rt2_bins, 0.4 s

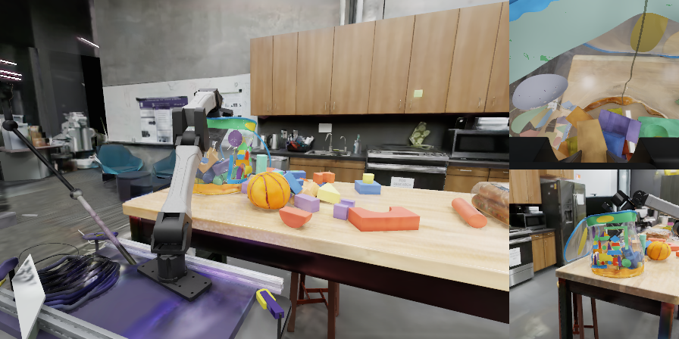R 447 274 151, 54 37 -75, 34 -92 -22, 27. Camera -331 -460 270, 82 55 -19, 55 -83 -1

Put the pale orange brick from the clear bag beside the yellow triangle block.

0 130 113 173 123 85 142 201
